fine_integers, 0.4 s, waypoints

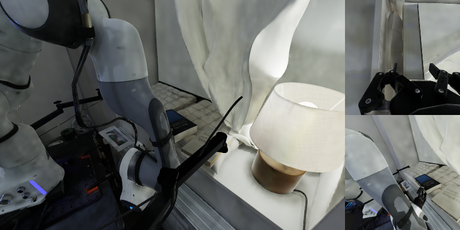R 512 -81 84, 81 59 2, -2 -1 100, 79. Camera 205 -550 537, 47 71 -52, 84 -55 0
51238,-8067,8405,8347,16312,16688,7949

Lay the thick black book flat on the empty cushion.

52827,-7614,8230,8600,16414,16390,7956
